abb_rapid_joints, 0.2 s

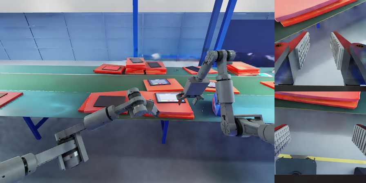R joints -38 85 111 -93 9 127 2, 647 -299 213, 31 2 -95, 4 -100 -1, 81. L joints 14 113 -52 -67 -19 86 -46, 603 -91 171, 55 -33 -77, -50 -86 1, 31. Torso joints 77. Base. Camera 52 -2 638, 87 0 -50, 0 -100 0
T_ROB_R: MoveAbsJ [-37.8,85.1,111.0,-93.2,9.0,127.1,1.9], vmax, fine, tool0;
T_ROB_R: g_MoveTo 80.6;
T_ROB_L: MoveAbsJ [14.2,112.8,-52.1,-67.4,-19.0,86.1,-45.5], vmax, fine, tool0;
T_ROB_L: g_MoveTo 31.3;
Set_torso [77.1];
Set_base [0.0,0.0,0.0];

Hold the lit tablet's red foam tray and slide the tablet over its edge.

Set_base [10.1,0.7,0.0];
